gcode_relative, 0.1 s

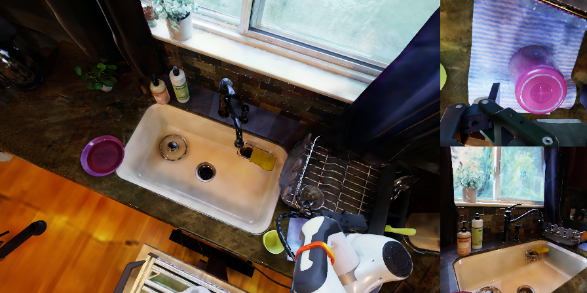R 385 -312 83, 0 -1 -100, 30 -95 0, 90. Camera 306 55 912, 31 13 -94, 41 -91 1

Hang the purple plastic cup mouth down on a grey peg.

G91 G1 X0.3 Y0.1 Z-2.0 A0.0 B0.0 C0.0 S89.8
